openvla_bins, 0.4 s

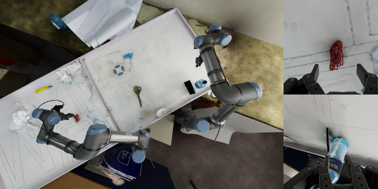R 533 -273 981, -2 71 71, 86 -35 38, 33. L -714 238 1063, 23 32 92, 94 -34 -11, 74. Camera 1149, -1 -11 -99

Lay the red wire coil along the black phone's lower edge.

128 128 128 128 128 128 97 130 129 131 128 128 130 217
